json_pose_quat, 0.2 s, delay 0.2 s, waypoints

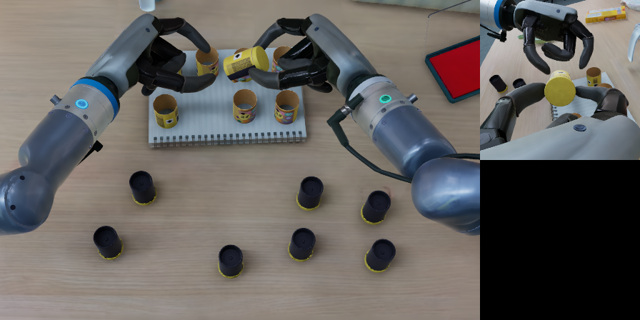R 444 -21 143, 1 93 -36, 97 -10 -23, 30, tips 15 56 144, 12 122 144, 1 82 87, -17 76 79, -36 79 73. L 453 35 128, 11 -98 -17, 96 15 -24, 44, tips 12 47 144, 14 126 145, 21 79 98, 37 78 84, 54 84 80. Camera -8 2 879, 41 -1 -91, 0 -100 1
{"right": {"position": [0.444, -0.021, 0.143], "rotation": [0.444, -0.653, -0.503, -0.351], "gripper": 0.030, "thumb": [0.015, 0.056, 0.144], "index": [0.012, 0.122, 0.144], "middle": [0.001, 0.082, 0.087], "ring": [-0.017, 0.076, 0.079], "little": [-0.036, 0.079, 0.073]}, "left": {"position": [0.453, 0.035, 0.128], "rotation": [0.423, 0.437, 0.629, -0.484], "gripper": 0.044, "thumb": [0.012, 0.047, 0.144], "index": [0.014, 0.126, 0.145], "middle": [0.021, 0.079, 0.098], "ring": [0.037, 0.078, 0.084], "little": [0.054, 0.084, 0.080]}}

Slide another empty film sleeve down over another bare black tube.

{"right": {"position": [0.470, -0.018, 0.131], "rotation": [0.343, -0.688, -0.574, -0.283], "gripper": 0.026}, "left": {"position": [0.493, 0.038, 0.106], "rotation": [0.365, 0.500, 0.676, -0.401], "gripper": 0.051, "index": [0.014, 0.126, 0.144]}}
